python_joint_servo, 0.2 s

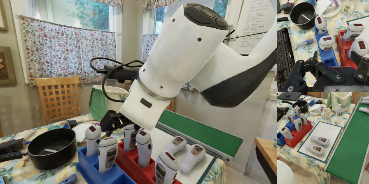R joints 34 24 -12 -117 -59 155 -67, 637 214 249, 53 -24 -81, -55 -83 -11, 84. Camera 456 521 471, 39 -88 -27, -91 -41 4
arm.servo_j([0.592, 0.421, -0.215, -2.045, -1.031, 2.699, -1.167])
arm.gripper.move(0.084)

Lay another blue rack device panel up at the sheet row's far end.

arm.servo_j([0.612, 0.580, -0.267, -1.935, -1.162, 2.754, -1.103])
